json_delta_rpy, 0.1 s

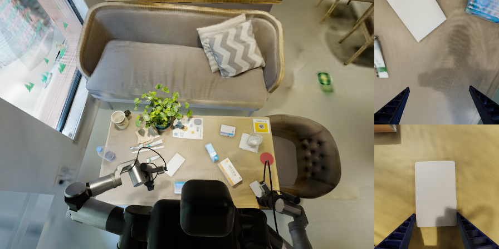R 155 -439 12, 34 20 -92, 51 -86 0, 64. L 230 250 92, 5 -16 -99, -95 -33 0, 94. Camera 69 32 1355, 38 1 -92, 3 -100 0

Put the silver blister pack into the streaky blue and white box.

{"right": {"position": {"x": -0.2, "y": 0.1, "z": 0.9}, "grip": 0.54}}
